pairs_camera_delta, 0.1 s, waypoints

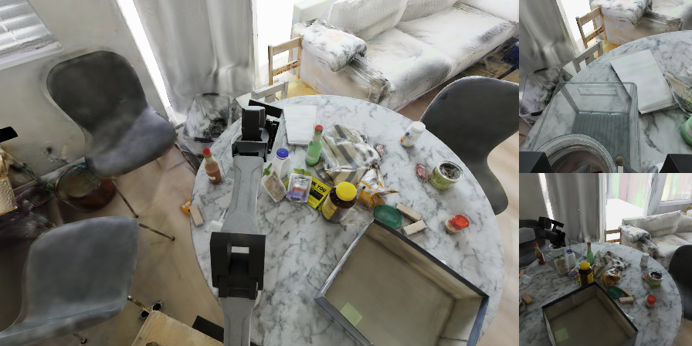R 8 -104 796, 21 -39 89, 95 31 -9, 37. Camera 771, -1 -53 -85

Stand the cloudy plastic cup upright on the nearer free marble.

position x=+3 y=+10 z=+24 rotation rx=-1.6 ry=-0.1 rz=+0.1 grip=+1
